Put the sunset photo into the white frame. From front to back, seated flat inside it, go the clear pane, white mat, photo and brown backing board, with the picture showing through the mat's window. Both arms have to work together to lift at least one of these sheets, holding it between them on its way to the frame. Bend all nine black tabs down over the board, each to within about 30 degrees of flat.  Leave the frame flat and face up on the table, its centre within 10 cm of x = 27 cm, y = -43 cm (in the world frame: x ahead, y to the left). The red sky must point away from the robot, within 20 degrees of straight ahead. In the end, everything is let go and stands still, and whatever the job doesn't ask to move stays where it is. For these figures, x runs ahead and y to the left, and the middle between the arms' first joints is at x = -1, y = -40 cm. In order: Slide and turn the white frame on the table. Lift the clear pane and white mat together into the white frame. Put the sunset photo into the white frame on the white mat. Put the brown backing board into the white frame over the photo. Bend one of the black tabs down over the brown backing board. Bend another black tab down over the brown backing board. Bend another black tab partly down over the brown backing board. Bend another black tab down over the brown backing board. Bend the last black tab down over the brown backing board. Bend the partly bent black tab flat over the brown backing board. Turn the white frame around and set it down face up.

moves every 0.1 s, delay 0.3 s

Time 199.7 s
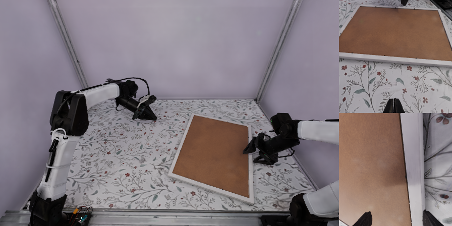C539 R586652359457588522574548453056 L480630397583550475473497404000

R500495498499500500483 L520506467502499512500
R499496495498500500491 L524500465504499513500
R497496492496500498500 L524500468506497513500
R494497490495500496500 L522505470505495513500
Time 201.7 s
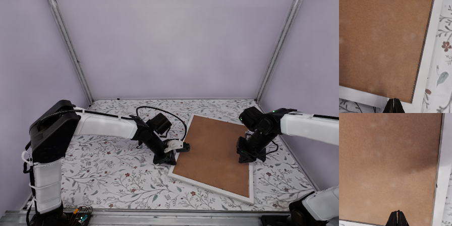C539 R568644346485599506587517454000 L502652346554583488493491401000

R488512470515507471500 L509508511506494496500
R491512475522507475500 L508509511505496496500
R493511480526507480500 L507511509504497497500
R501507492522507485500 L507509508503498498500
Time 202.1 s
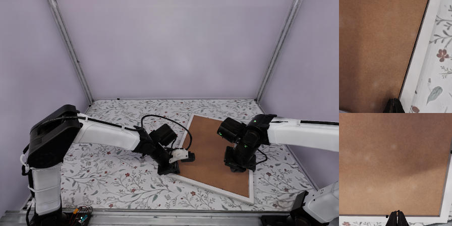C539 R559645336501599510591503458000 L505655342554584493497494400000

R503507497523507489500 L506510507502498499500
R502507499522505491500 L505510506502498499500
R500508497522502492500 L504511506
R501508497519501493500 L503512504
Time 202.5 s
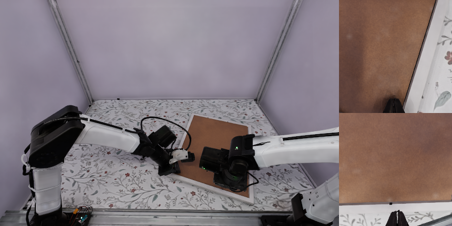C539 R552648327514595526592497460000 L506657343556582496498496400000

R504508502518502494500 L502513505
R507508504516502494500 L500513504
R508509503515501493500 L500514504
R509509503514501493500 L499514503
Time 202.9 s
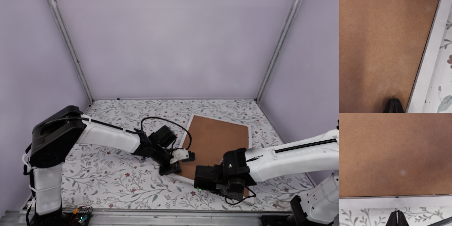C539 R547650323516590540592501460000 L507657343558581497499497400000

R510509503513501493500 L499515502
R511510505512501493500 L498515502
R513510506510501493500 L498515502
R514509507509501493500 L497515502500498503500
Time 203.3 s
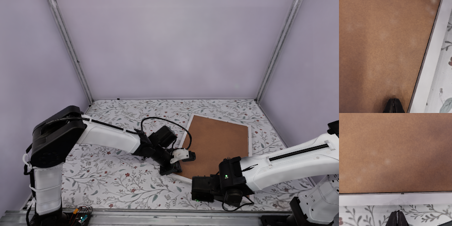C539 R545652322516587546592504460000 L508657344559581497498498400000

R515506507508500493500 L497515502500498503500
R515504507508500493500 L496514502500498503500
R516504507508500493500 L495514501499499504500
R516504507508500492500 L493514499499499504500
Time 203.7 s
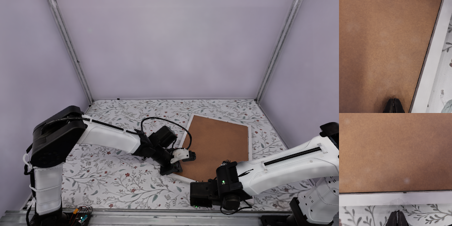C539 R545653322516586548591505459000 L509657344560580498499498400000

R516504506508500492500 L493514499499499505500
R514503506507499493500 L493513498498499505500
R510500505505499495500 L492513498498499505500
R506498504503500497500 L491512498498499505500
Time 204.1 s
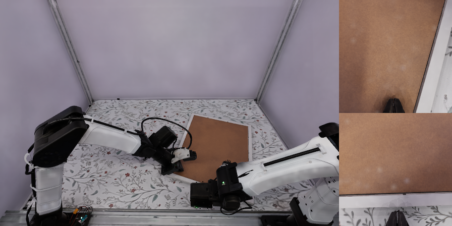C539 R546654322518585550591504459000 L510657345562579499499499400000

R503497502 L492512498498499505500
R502498501 L491512497498499505500
L492512497498500505500
L491512497498500505500
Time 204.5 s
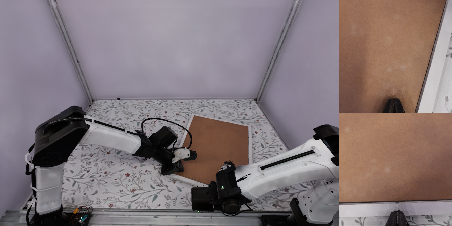C539 R548655323521582554592503460000 L510657345562579499499499400000

L491512497498500505500
L492512497498500505500
L492512496498500505500
L492512496498500505500
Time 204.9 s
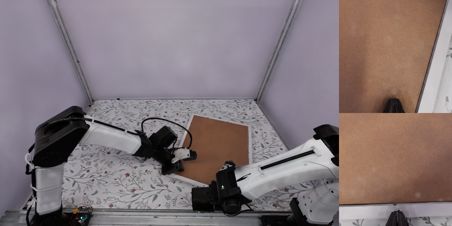C539 R549655323522581554592502460000 L510657345562579499499499400000

L492512497498500505500
R498500499 L491512497498500505500
R498500499 L491512497498500505500
R498503501 L492512497498500505500
R498507502 L492512496498500505500
R498510501 L492512496498500505500
R498513500 L492512496498500505500
R499514499 L492512497498500505500
R501515499 L491512497498500505500
R504514499 L491512497498500505500
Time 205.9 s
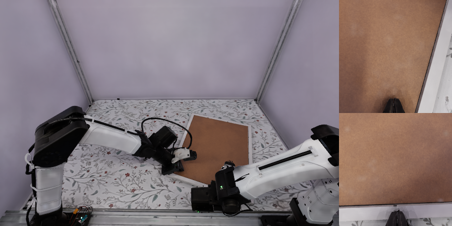C539 R549655324523581554591501459000 L510657345562579499499499400000

R505514500 L492512497498500505500
R506515501 L492512496498500505500
R507516501 L492512496498500505500
R507516502 L492512497498500505500
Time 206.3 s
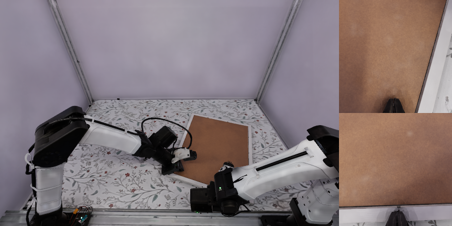C539 R548657324522581555592503460000 L510657345562579499499499400000

R507516502496500500500 L491512497498500505500
R508516503496500500500 L491512497498500505500
R508516503496501500500 L492512496498500505500
R508516502496501501500 L492512496498500505500
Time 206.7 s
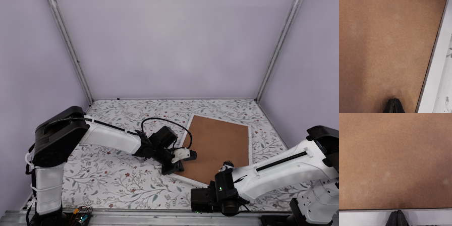C539 R548657325521580557592503461000 L510657345562579499499499400000

R508516502495501501500 L491512496498500505500
R508516501495500501500 L491512497498500505500
R509516502495501500500 L491513496498500506500
R509516502495501500500 L491512495498500506500
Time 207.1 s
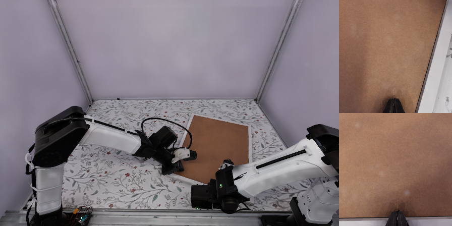C539 R549657327521579558592504461000 L510657345562578499499499400000

R509515502495500500500 L491512495498500506500
R509515502495500500500 L490512497498500506500
R508514500495500500500 L490513497498500506500
R504510499494499501500 L490512497498500506500
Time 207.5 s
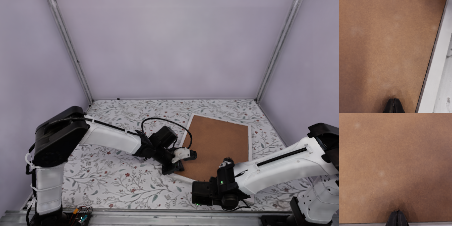C539 R549657330521579558592504460000 L510657345562578499499500400000

R504508499494499501500 L490513496498500506500
R504504500494500501500 L490512496498500506500
R502499499495500501500 L490512496498500506500
R501493498496499502500 L490512496498500506500
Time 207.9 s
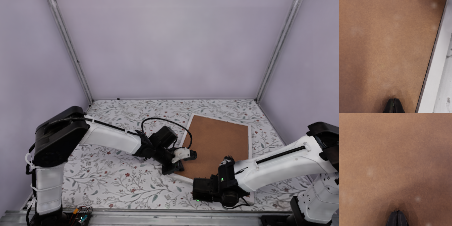C539 R551657332522579557592503460000 L510657345562578499499500400000

R500487497496499502500 L490512496498500506500
R499480497497499502500 L490512496498500506500
R498475497498499502500 L490512497498500506500
R501480499495500502500 L490512497498500506500
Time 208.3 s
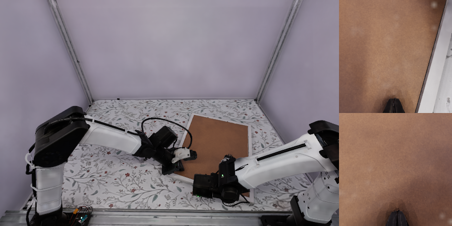C539 R552657332523580555591501460000 L510657345562578499499500400000

R507487499492500501500 L490512496498500506500
R514491501485501501500 L490512496498500506500
R517492501479501502500 L490512496498500506500
R518491501475501504500 L490512497498500506500
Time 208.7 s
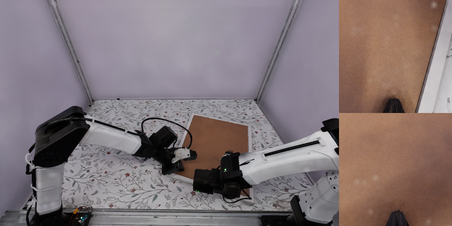C539 R551651333523582553591502459000 L510657345562578499499500400000

R517491500473500505500 L490512496498500506500
R517493498473497509500 L490512496498500506500
R517495497473495512500 L490512496498500506500
R516495497475494517500 L490512496498500506500
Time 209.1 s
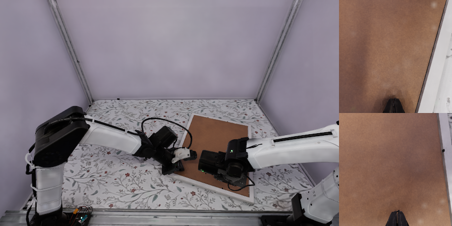C539 R558649336525589538588495453000 L510657345562578499499500400000

R515496497477493520500 L490512496498500506500
R514499497481491523500 L490513496498500506500
R514502496484490525500 L490512496498500506500
R513505495489489528500 L490512496498500506500
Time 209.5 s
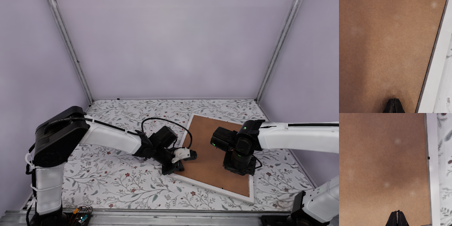C539 R565647339517597516587493450000 L510657345562578499499500400000

R510505498495489531500 L490513496498500506500
R507506502501489532500 L490512497498500506500
R505505506505489533500 L490512496498500506500
R503505509511489531500 L490512496498500506500
